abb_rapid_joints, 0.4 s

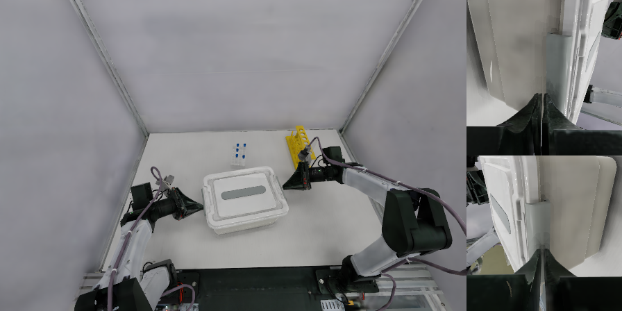R joints 3 95 58 -23 -64 24, 303 -128 146, 17 91 -38, 8 -40 -91, 0. L joints 15 60 31 -23 60 -33, 230 206 146, 53 -75 -40, 10 -42 90, 0. Camera -76 73 802, 63 0 -77, -2 -100 -2
T_ROB_R: MoveAbsJ [3.3,94.8,57.6,-22.9,-63.5,24.2], vmax, fine, tool0;
T_ROB_R: g_MoveTo 0.0;
T_ROB_L: MoveAbsJ [15.0,60.4,30.8,-22.8,59.8,-32.8], vmax, fine, tool0;
T_ROB_L: g_MoveTo 0.0;

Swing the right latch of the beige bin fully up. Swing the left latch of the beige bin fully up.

T_ROB_R: MoveAbsJ [3.4,94.9,57.9,-23.7,-64.2,24.0], vmax, fine, tool0;
T_ROB_L: MoveAbsJ [14.9,60.6,30.9,-22.9,61.0,-32.7], vmax, fine, tool0;
